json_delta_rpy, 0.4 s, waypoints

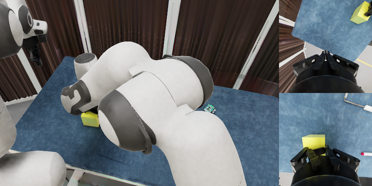R 407 241 61, 0 0 -100, 12 -99 0, 0. L 513 560 204, 0 1 -100, -88 -48 -1, 1. Camera -99 -95 872, 63 18 -75, 28 -96 0

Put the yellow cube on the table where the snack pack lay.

{"right": {"position": {"x": -2.6, "y": -1.3, "z": -5.0}, "grip": 0.49}, "left": {"position": {"x": 0.3, "y": 0.2, "z": 0.3}, "rotation": {"roll": 0.0, "pitch": 0.1, "yaw": 0.1}, "grip": 0.00}}
